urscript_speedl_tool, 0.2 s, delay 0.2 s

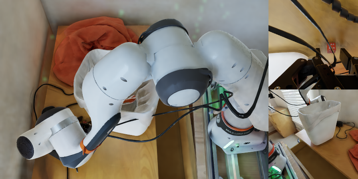R -196 1002 443, 32 76 57, -88 1 48, 41. Camera 1022, 0 86 51, 100 0 0

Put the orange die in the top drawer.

speedl(in_tool([0.001, 0.003, 0.000, 0.00, 0.00, 0.00]), a=5)
rq_move(138)
